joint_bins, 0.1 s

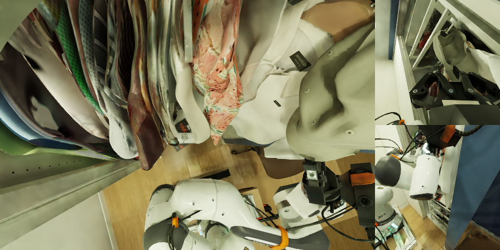R joints 43 73 -110 -154 -153 45 158, 381 -205 680, 66 43 62, 73 -55 -40, 44. Camera 471 19 1017, 9 -2 -100, -27 -96 0

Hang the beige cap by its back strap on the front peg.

126 124 133 125 133 122 123 128
